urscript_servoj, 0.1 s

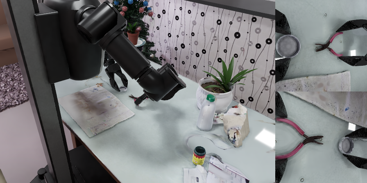R joints -35 -43 69 -100 -3 20 53, 314 -40 1, -15 56 -82, 97 26 0, 83. L joints 8 47 -24 -108 -1 14 -54, 294 126 12, 5 -70 -71, -100 -8 0, 48. Camera -358 -986 803, 48 70 -53, 82 -57 0
servoj([-0.6100, -0.7511, 1.2051, -1.7468, -0.0523, 0.3532, 0.9246]) # right
rq_move(27) # right
servoj([0.1389, 0.8118, -0.4129, -1.8847, -0.0260, 0.2404, -0.9455]) # left
rq_move(122) # left

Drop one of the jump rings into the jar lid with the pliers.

servoj([-0.6122, -0.7593, 1.1996, -1.7542, -0.0583, 0.3587, 0.9260]) # right
rq_move(51) # right
rq_move(145) # left
